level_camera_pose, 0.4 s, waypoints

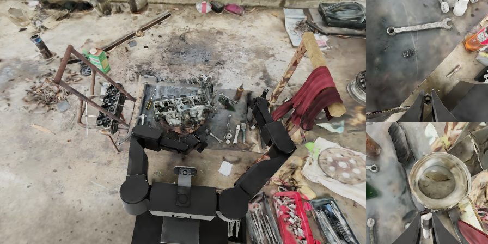R 500 1052 781, 25 86 43, 88 -2 -47, 13. L 134 1120 552, 41 85 34, 64 0 -77, 9. Camera 1205, 1 84 54, 100 -1 0
R625763445525586543588498453013 L534780388541585534564500423009

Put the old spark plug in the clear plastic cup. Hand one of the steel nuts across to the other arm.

R631767452536583544578499438000 L540789396539585535566500425000
